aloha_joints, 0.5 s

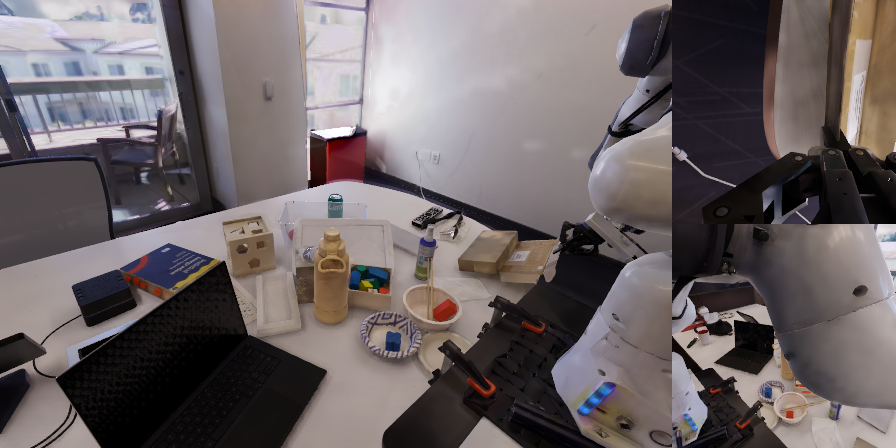R joints -68 48 -10 -106 65 137 -50, 219 -559 118, 52 9 -85, 84 13 53, 3. Camera 45 526 662, 65 -59 -48, -66 -75 2
[-1.180, 0.832, -0.171, -1.858, 1.133, 2.387, -0.869, 0.03]

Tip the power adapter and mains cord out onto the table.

[-1.262, 0.870, -0.113, -1.871, 1.280, 2.415, -1.114, 0.00]
